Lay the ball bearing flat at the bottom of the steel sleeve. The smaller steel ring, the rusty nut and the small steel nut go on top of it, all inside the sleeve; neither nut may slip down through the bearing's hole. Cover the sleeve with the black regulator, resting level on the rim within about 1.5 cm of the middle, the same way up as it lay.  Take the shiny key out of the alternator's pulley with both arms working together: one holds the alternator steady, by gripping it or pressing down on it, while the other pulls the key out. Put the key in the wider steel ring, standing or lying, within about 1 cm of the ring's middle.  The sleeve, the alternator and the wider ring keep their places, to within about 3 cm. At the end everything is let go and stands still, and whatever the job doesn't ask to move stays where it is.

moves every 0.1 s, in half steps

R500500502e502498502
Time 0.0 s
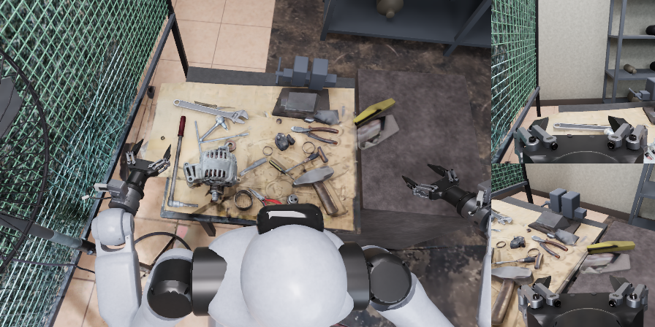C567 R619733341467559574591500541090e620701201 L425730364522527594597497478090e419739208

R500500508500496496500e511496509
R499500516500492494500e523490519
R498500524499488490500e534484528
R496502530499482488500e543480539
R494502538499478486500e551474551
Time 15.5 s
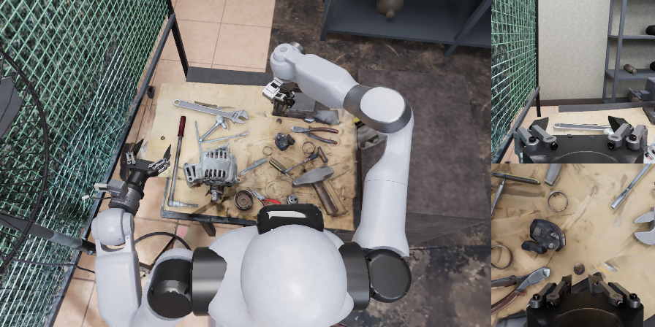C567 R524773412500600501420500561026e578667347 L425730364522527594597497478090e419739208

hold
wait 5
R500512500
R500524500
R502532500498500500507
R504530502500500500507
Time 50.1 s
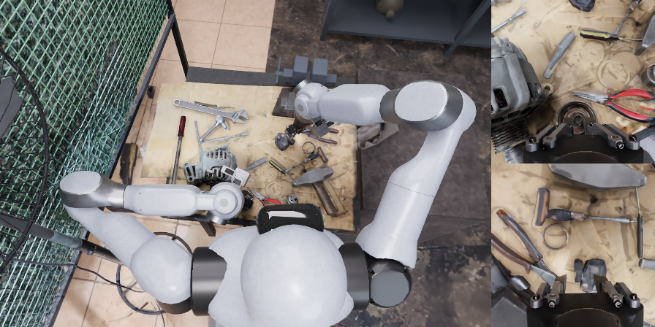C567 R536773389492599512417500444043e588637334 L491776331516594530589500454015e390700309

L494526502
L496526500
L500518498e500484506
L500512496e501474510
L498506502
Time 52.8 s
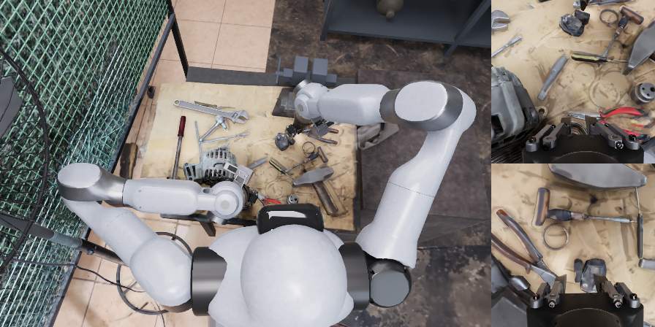C567 R536773389492599512417500444043e588637334 L499770338525589539586498449022e391696311

L563478544523504479500e504586472
L555474549523500479500e505594460
L540470556525496480500e507596449
L520470559525490482500e506592437
L498474558523486487500e506586430
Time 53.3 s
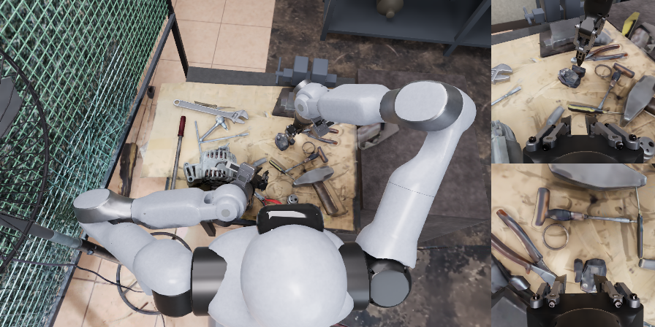C567 R536773389492599512417500444043e588637334 L509761354537571560587497451022e393719300

L478478558523484491500e507578425
L461486551520482495500e507566423
L450496541516480499500e508554429
L450498533512482501500e508542441
L459502521508488503500e507530453
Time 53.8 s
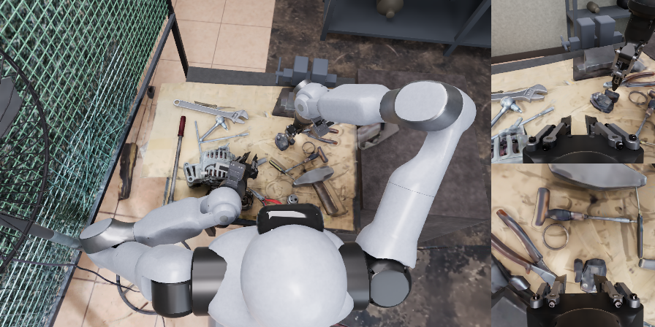C567 R536773389492599512417500444043e588637334 L498757366527558577594503465022e394733283

L475502512504492502500e504516472
L492504502e503506490
hold
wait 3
L500500500e500500498
L500496504502500496500e500502492
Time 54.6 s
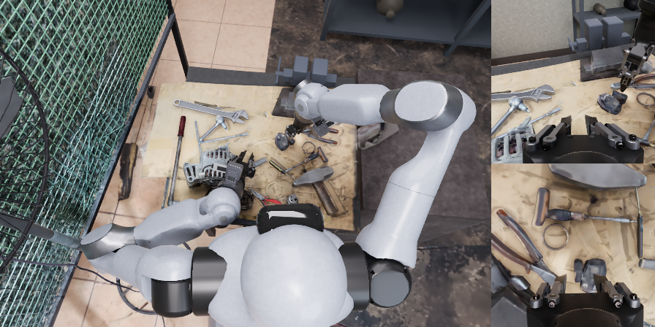C567 R536773389492599512417500444043e588637334 L496758367525558578594503467022e394735280

L502492508502502494500e497502482
L501492510501502492500e495504476
L497488516503502488500e494502468
L493486516503504486500e491502458
L487482519503504488500e491502454
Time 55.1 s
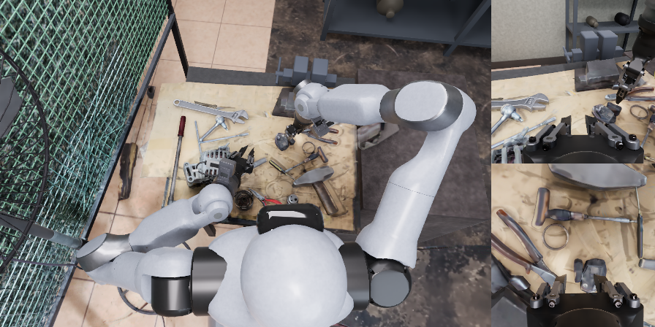C567 R536773389492599512417500444043e588637334 L497754370534552578593494463022e393736272

L483480519505504488500e493502452
L479478519507504488500e491498446
L473480516507506488500e489494445
L469478514507508490500e488490441
L463480510508508494500e490488442
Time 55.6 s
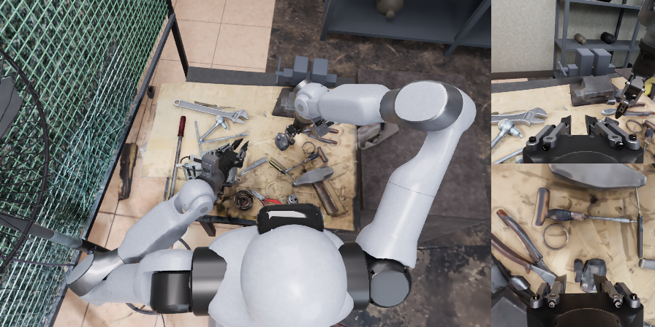C567 R536773389492599512417500444043e588637334 L492748373546543578589487456022e391735258

L460478504508510498500e490486442
L458482497508512500500e490480440
L455486491506514502500e488476443
L455492483504516506500e489474445
L457494479504516508500e489472449
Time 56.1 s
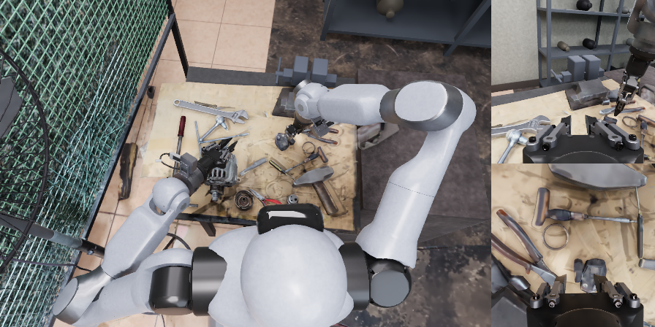C567 R536773389492599512417500444043e588637334 L483744370556539573581491442022e388730243

L458498473502516508500e489470453
L460500468501516510500e491470456
L462502466501516510500e492470462
L466504466499516510500e492470466
L468506466497514512500e492470472
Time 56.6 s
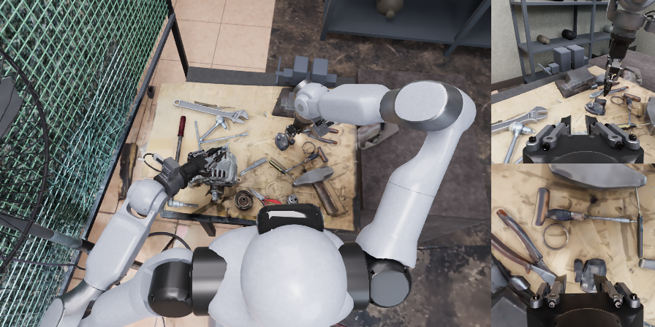C567 R536773389492599512417500444043e588637334 L474744361564544563572497430022e386722233

L472506468497514510500e493474476
L478506469499512508500e495476480
L478506475499510508500e495480484
L487504479496508506500e495486490
L491500491e498492496
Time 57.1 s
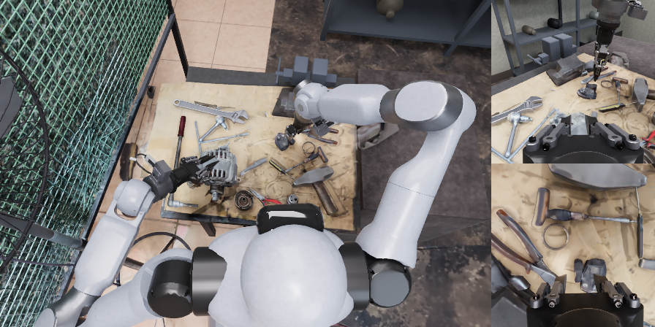C567 R536773389492599512417500444043e588637334 L469745355566550556565500424022e385718229

L498500496e500496498
hold
hold
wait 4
R500512504500500500488
R500522506500500500488
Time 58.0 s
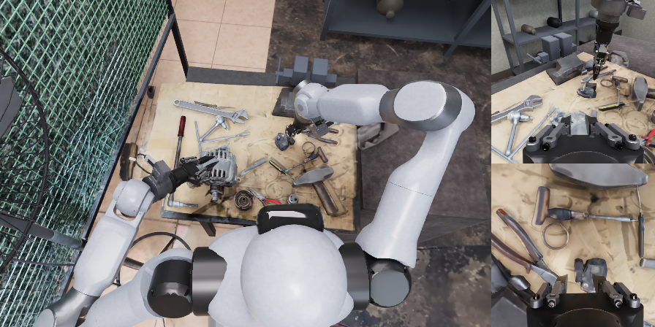C567 R535774390492599512417500444036e587637334 L469746354566550556565500424022e385717229

R500528504500500500489
R500528504500500500494e479506511
R502528502e477504509
R504526502
R504520500
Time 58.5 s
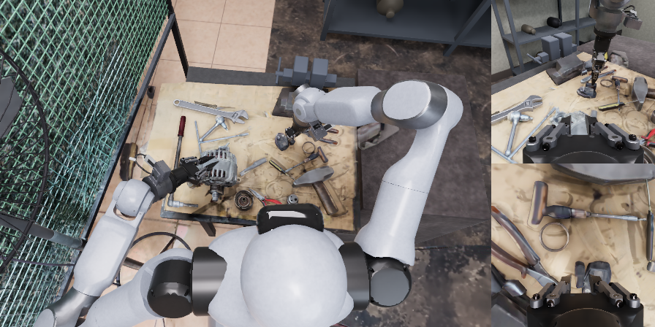C567 R535781391492599512417500444028e584640337 L469746354566550556565500424022e385717229

R500512500
R500508500
R502508500
R502506500500500500473
R502504500500500500473
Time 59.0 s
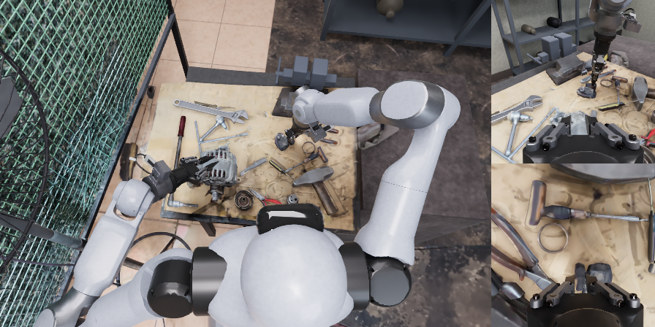C567 R535782390492599512417500444016e584641337 L469746354566550556565500424022e385717229

R502502502500500500484
R502502500500500500486
R502502500500500500486
R502502500500500500486
R502484500
R502466500
R498452500
R496450500e493462480
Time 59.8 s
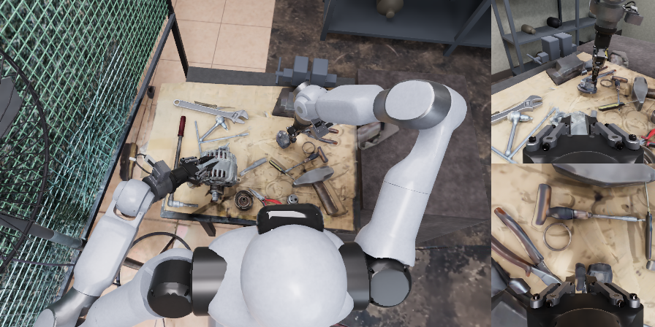C567 R536776391492599512417500444016e584637335 L469746354566550556565500424022e385717229

R494450500e489460479
R500452500
R498470498
R496488498
R498496498
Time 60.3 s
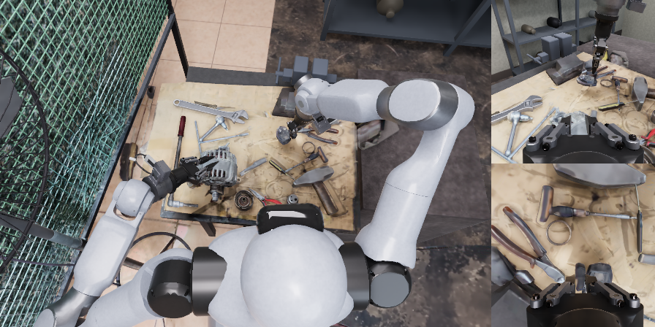C567 R536769391492599512417501444016e583632332 L469746354566550556565500424022e385717229

R498496498
R498496498
R498496498
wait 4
R486500497500502502490e498502502
R455500489504504508490e498502502
R418502473509508515490e498504502
R393502449507512518490e496506504
R387498427505520518490e494508506
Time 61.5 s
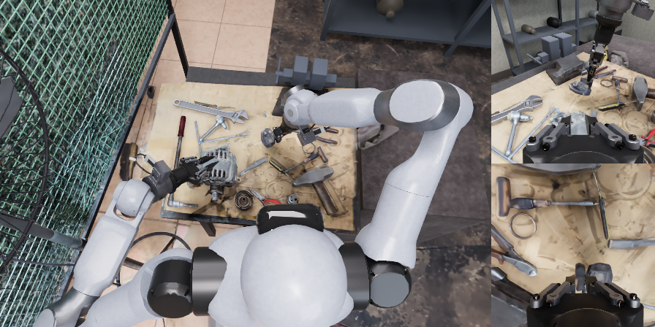C567 R519768385483597520412494453016e583632332 L469746354566550556565500424022e385717229

R396494406503526516490e494506506
R423494383499530508490e494508506
R453496365492532500490e492508506
R485498353488532493490e492508506
R513496355485530487490e494508506
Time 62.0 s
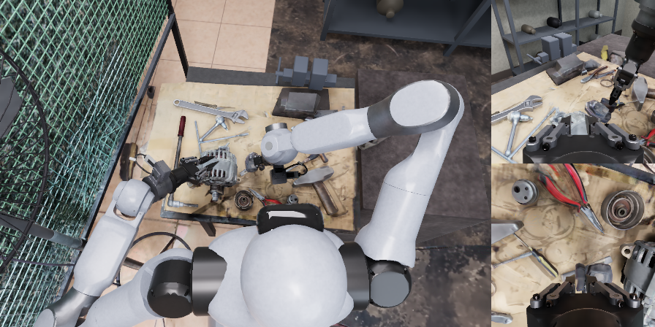C567 R507766354489597521402492484016e582633334 L469746354566550556565500424022e385717229

R528496366485524485490e494506506
R531494394489516485490e496506504
R522496435493508490490e496504504
R506500474e496502502
R502502494
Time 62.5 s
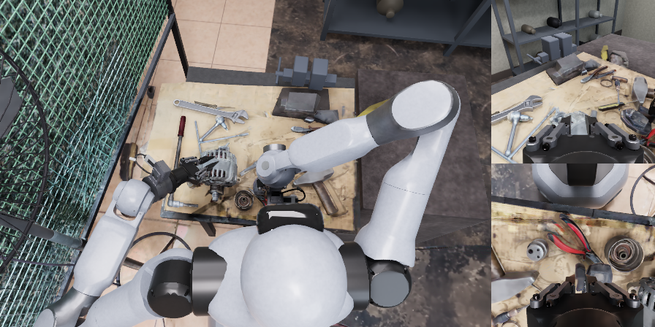C567 R512765336499599514400500495016e581635335 L469746354566550556565500424022e385717229

hold
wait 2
R490504497502502498490e491516513
R467512488504506498490e476554538
R438516474504512500490e464598558
R421514453500520502490e456626561
